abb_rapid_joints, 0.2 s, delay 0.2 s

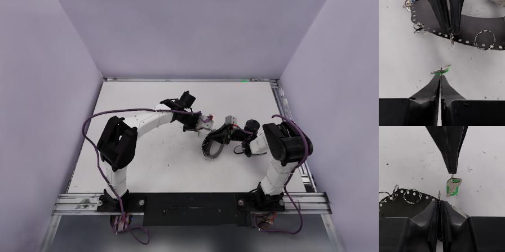R joints 8 108 27 74 -72 -6, 294 -98 91, 16 99 -4, 99 -16 -1, 2. L joints -38 113 87 -36 34 62, 322 -36 99, -5 -67 -74, -95 26 -18, 3. Camera -110 11 854, 52 -1 -86, -1 -100 0
T_ROB_R: MoveAbsJ [8.3,108.3,26.7,74.4,-72.3,-6.3], vmax, fine, tool0;
T_ROB_R: g_MoveTo 2.0;
T_ROB_L: MoveAbsJ [-38.3,113.4,87.2,-35.8,34.0,61.9], vmax, fine, tool0;
T_ROB_L: g_MoveTo 3.3;

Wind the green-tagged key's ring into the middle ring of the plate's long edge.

T_ROB_R: g_MoveTo 0.0;
T_ROB_L: MoveAbsJ [-39.7,114.5,87.1,-35.5,35.1,60.0], vmax, fine, tool0;
T_ROB_L: g_MoveTo 0.0;
